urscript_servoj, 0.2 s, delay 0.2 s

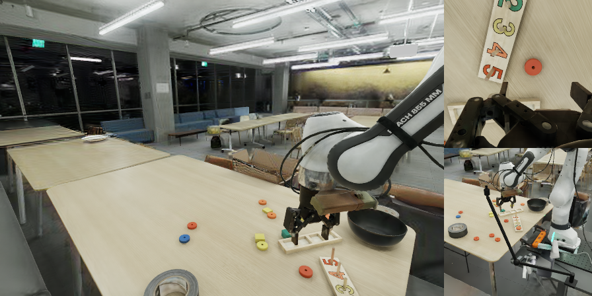R joints 0 -13 6 -155 1 143 40, 403 46 104, 1 0 -100, 56 83 0, 84. Camera 217 571 498, 68 -69 -25, -72 -70 -1
servoj([0.0068, -0.2286, 0.1125, -2.6997, 0.0126, 2.5029, 0.6900])
rq_move(1)

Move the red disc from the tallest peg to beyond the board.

servoj([0.0094, -0.2155, 0.1120, -2.6875, 0.0224, 2.4963, 0.6808])
rq_move(0)
